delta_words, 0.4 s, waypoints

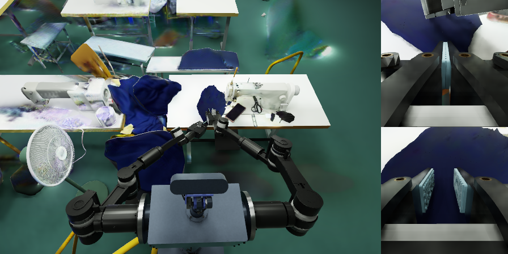R 177 1211 945, -6 48 87, 100 0 7, 25. L 134 1214 835, 46 48 75, 87 -9 -49, 0. Camera 1234, 2 84 55, 100 -2 0

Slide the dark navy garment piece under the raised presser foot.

R open 2 L left 34 up 21 near 22 tipnear 6 ccw 5 tipright 5 open 48
